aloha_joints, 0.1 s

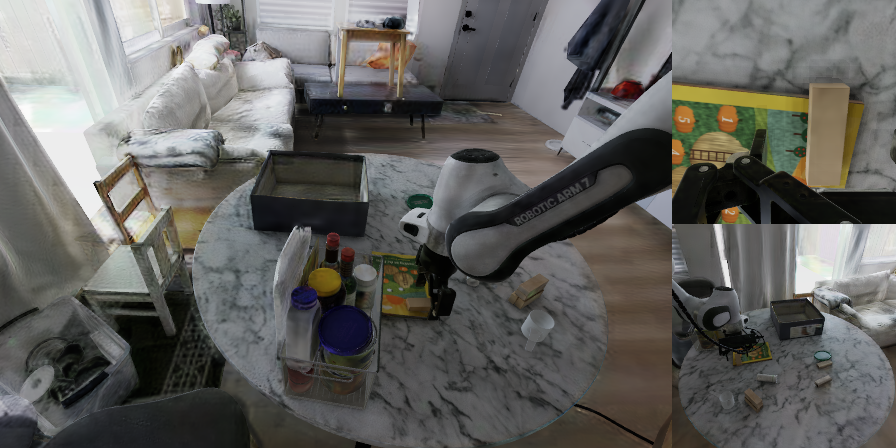R joints -6 28 6 -121 -5 149 -53, 577 4 28, -1 0 -100, -82 57 1, 88. Camera 361 470 583, 59 -53 -61, -63 -77 6
[-0.099, 0.482, 0.101, -2.105, -0.082, 2.605, -0.924, 1.00]

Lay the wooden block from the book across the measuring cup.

[-0.098, 0.482, 0.101, -2.104, -0.082, 2.605, -0.924, 0.95]
